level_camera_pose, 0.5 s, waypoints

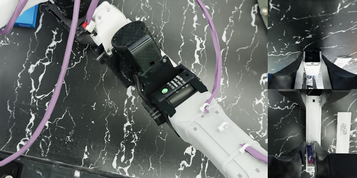R -30 719 160, -49 73 48, 71 1 71, 17. L -83 752 221, 9 99 -9, 71 0 71, 28. Camera 767, 0 99 13, 100 0 0
R492680290451573548571501571017 L479688305509599491571500571028

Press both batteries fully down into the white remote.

R491677292450570551571500570017 L477692305504599490571504571018
